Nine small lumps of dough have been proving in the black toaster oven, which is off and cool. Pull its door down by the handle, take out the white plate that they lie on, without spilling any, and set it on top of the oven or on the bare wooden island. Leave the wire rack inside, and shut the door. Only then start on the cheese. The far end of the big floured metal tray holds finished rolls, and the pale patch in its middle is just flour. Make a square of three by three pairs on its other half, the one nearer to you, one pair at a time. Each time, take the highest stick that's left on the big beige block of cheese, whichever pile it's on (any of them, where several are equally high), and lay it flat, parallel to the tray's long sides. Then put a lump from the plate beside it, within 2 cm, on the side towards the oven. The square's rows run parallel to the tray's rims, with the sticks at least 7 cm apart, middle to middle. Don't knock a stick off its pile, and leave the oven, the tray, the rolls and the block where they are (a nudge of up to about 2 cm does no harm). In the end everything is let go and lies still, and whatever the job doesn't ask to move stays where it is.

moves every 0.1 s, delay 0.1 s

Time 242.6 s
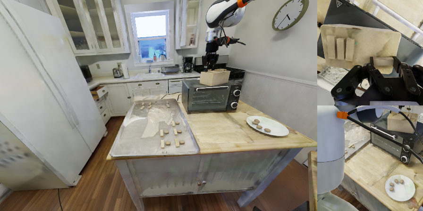C528 R583532428500600500413500450047e622459315

R474478473499492500490
R469491468499489499490
R468504465499487499490
R469512465499486499490
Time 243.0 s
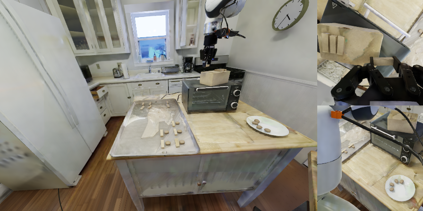C528 R573524420500600500417500444047e621456310

R469517468499486500490
R470519471500485500490
R470521474500485500490
R470522476501485500490
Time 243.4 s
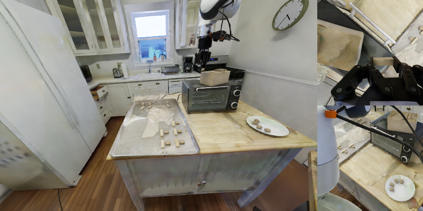C528 R562530410501600499425500434047e619454306

R470524478501485500490
R470525480501485500490
R471527481501485500490
R471528483500485501490
